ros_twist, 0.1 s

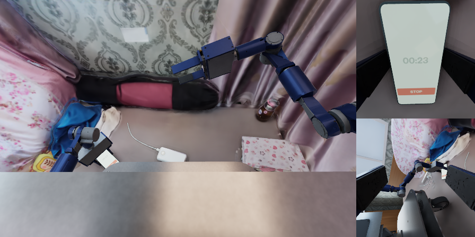R 530 -3 484, -17 94 -30, 36 -22 -91, 85. L 396 399 12, 0 0 -100, 77 -64 0, 73. Base. Camera 118 0 901, 50 1 -86, 0 -100 -1

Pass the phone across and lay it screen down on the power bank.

right_twist: {linear: {x: 0.000, y: 0.000, z: 0.000}, angular: {x: 0.00, y: 0.00, z: 0.00}}
right_gripper: {position: 0.086}
left_twist: {linear: {x: -0.005, y: 0.008, z: 0.061}, angular: {x: 0.00, y: 0.00, z: 0.00}}
left_gripper: {position: 0.058}
cmd_vel: {linear: {x: 0.000, y: 0.000}, angular: {z: 0.00}}
